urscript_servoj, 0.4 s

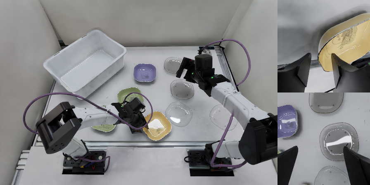R joints 15 79 57 -15 8 27, 384 -211 182, 80 6 -59, -14 -95 -29, 83. L joints -54 91 44 -21 6 -79, 146 14 34, 14 -37 -92, 38 -84 39, 40. Camera -124 22 856, 51 2 -86, 0 -100 -2
servoj([0.2537, 1.3793, 0.9946, -0.2567, 0.1344, 0.4754]) # right
rq_move(0) # right
servoj([-0.9471, 1.5812, 0.7653, -0.3613, 0.1062, -1.3873]) # left
rq_move(131) # left

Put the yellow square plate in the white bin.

servoj([-0.9473, 1.5778, 0.7626, -0.3584, 0.0861, -1.3881]) # left
rq_move(132) # left
